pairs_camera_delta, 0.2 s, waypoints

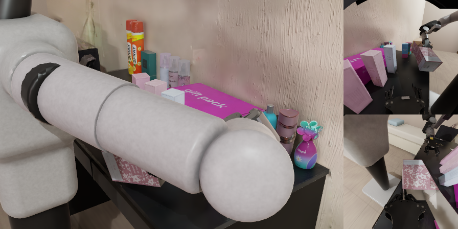R -47 132 836, -66 37 65, 47 -47 75, 3. L -179 17 1130, 84 50 -22, -44 36 -82, 70. Camera 559, 0 -91 -41

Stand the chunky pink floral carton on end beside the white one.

R: position x=-7 y=-16 z=-1 rotation rx=+0.5 ry=-3.3 rz=-9.7 grip=-3 | L: position x=+0 y=+0 z=+0 rotation rx=+0.5 ry=+0.2 rz=+0.0 grip=+1
